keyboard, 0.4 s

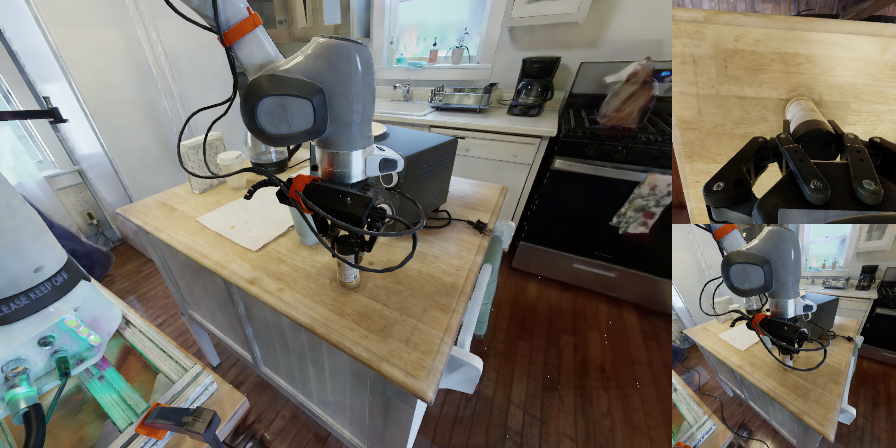R 8 333 409, 0 100 0, -86 0 52, 46. Camera 403, -2 54 84, 100 4 0

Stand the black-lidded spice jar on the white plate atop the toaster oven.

> d2 r53 w4 x40
